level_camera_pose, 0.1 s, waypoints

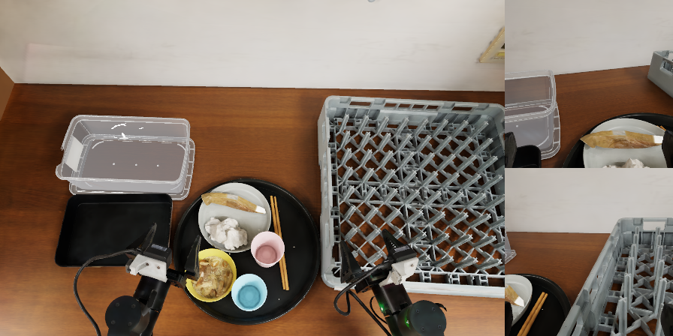R 231 730 197, -28 7 96, 95 14 27, 94. L -156 725 206, 28 5 96, 96 -1 -28, 94. Camera 913, 0 90 44, 100 0 0
R558682299472507596595514527094 L461681301528505596596499472094

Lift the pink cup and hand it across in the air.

L463681302526510596597498474094
